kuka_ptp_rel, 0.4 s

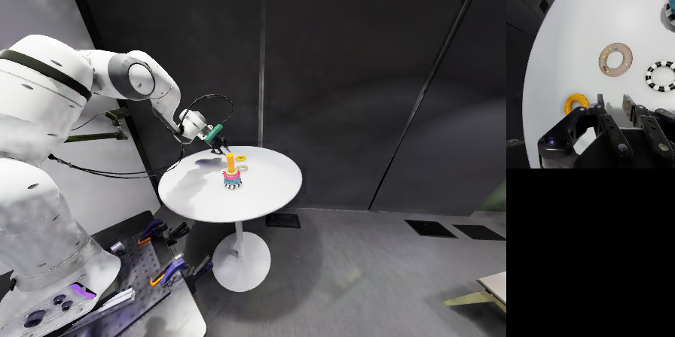R joints 23 42 10 -90 -63 132 -14, 700 291 108, 52 -38 -76, -84 -8 -54, 30. Camera 192 -485 498, 61 63 -49, 72 -70 -1

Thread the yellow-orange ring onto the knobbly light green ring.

PTP_REL {A1 -0.45, A2 6.25, A3 0.54, A4 9.03, A5 2.51, A6 2.65, A7 4.12}
GRIP(29.9)
